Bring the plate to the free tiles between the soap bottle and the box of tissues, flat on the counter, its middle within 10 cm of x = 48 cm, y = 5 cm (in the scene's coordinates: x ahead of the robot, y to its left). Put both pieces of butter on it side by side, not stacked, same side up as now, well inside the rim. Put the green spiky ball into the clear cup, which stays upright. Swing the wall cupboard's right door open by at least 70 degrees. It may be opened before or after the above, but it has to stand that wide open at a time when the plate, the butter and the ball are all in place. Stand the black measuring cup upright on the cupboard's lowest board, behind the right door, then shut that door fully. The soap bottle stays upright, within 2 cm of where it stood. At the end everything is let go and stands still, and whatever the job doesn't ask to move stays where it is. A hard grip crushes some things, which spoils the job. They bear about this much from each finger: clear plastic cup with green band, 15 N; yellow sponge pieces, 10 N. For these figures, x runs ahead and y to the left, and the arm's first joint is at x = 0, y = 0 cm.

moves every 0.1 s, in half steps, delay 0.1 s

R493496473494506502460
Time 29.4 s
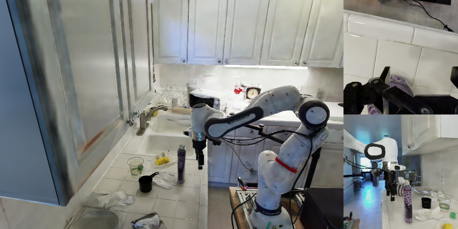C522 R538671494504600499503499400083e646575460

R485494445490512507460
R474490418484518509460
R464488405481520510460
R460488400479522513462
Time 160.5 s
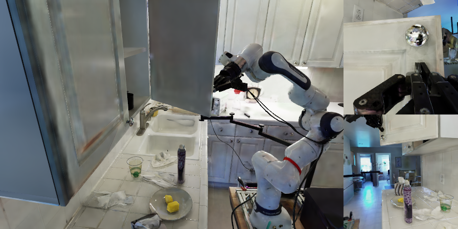C522 R536561467427549453555502417000e679599482

R430506463498524496500
R423506463498524496500
R418504465498526496500
R410502462499528498500
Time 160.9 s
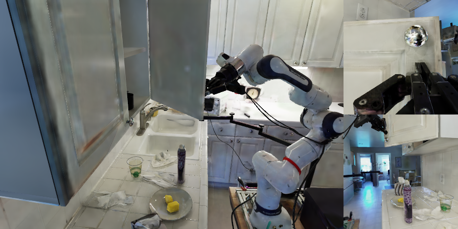C522 R527561459423550459548501412000e677595477

R423502472499524498500
R415504475499524498500
R410502477499524498500
R402502474499526498500
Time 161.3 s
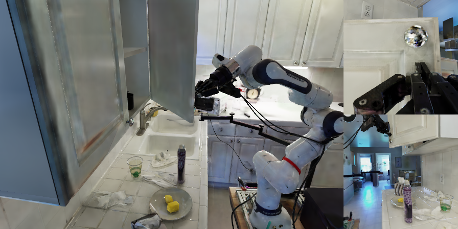C522 R519561453420550466540501409000e673591473

R414500482499522498500
R409500485498524496500
R401494488499526498500
R392490487499528498500
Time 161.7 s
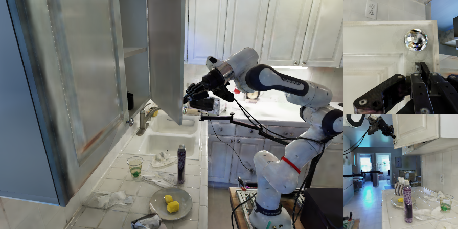C522 R507563447417550473531500405000e666585466

R406490494501524497500
R399490497501524497500
R394490502502524499500
R386488503502526499500
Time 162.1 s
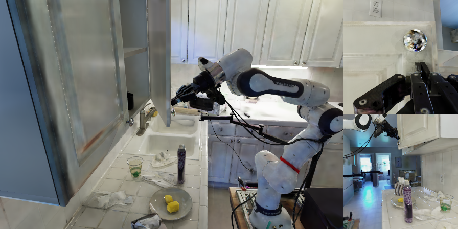C522 R497563443416550479524500403000e659581461

R405490506502522499500
R400490510502524499500
R394488512502524499500
R406488514502522499500
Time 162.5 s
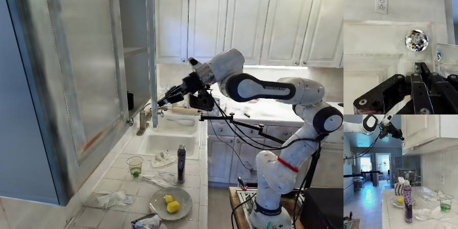C522 R484563441414550488514500401000e649576456

R402488516500522500500
R399488519500522500500
R406488520501520502500
R414488522501518502500
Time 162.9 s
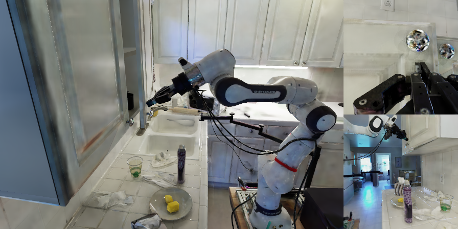C522 R475563441414551494507500400000e640574453

R427488522501516502500
R438488522500514500500
R448488520500512500500
R452490520501510502500
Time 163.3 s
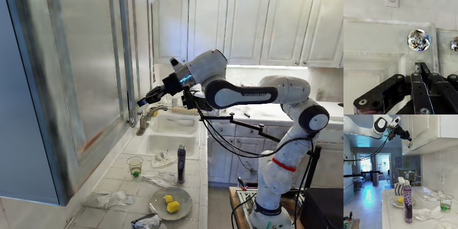C522 R467562441414551499502500400000e633573452

R457492521500510500500
R457492522500510500500
R461492521500510500500
R464492522500510500500
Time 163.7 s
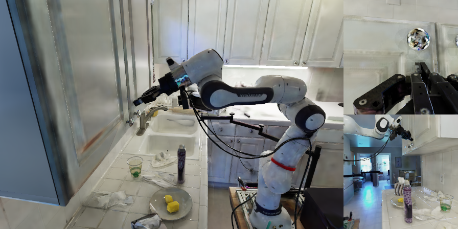C522 R464562441414551500499500400000e630572452

R474492520501508502500
R481492521501506502500
R496488517501506502500
R511486515500506500500
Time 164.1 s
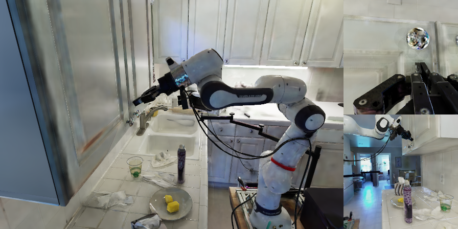C522 R464562441414551501498500400000e630572452

R535484511500506500500
R556484509500506500500
R572490506501506497540
R577498506500506496540
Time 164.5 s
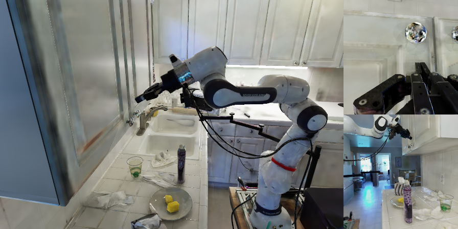C522 R468558440413549502498501400004e633573451

R572504506498506496540
R562508508498504496540
R550512511496504495540
R540514511496504495540
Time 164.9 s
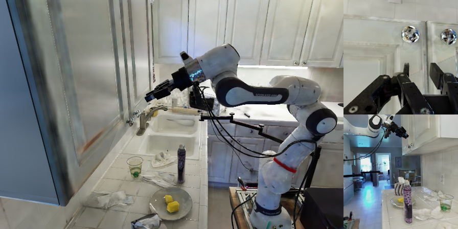C522 R477556439413548503497502400040e641574449

R531514513496504495540
R529514512498504494531
R526514511498504494522
R526512511498504494513
